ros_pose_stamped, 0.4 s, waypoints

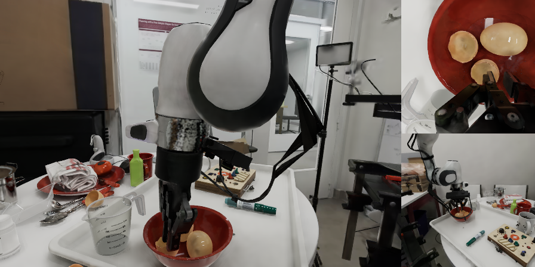R 527 189 57, 8 6 -99, -75 66 -2, 18. Camera 344 485 306, 39 -90 -18, -92 -40 2
pose: {position: {x: 0.5266, y: 0.1887, z: 0.0573}, orientation: {x: -0.412, y: 0.910, z: 0.010, w: 0.050}}
gripper: {position: 0.0181}

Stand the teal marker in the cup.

pose: {position: {x: 0.5203, y: 0.1547, z: 0.1055}, orientation: {x: -0.335, y: 0.942, z: 0.010, w: -0.022}}
gripper: {position: 0.0343}
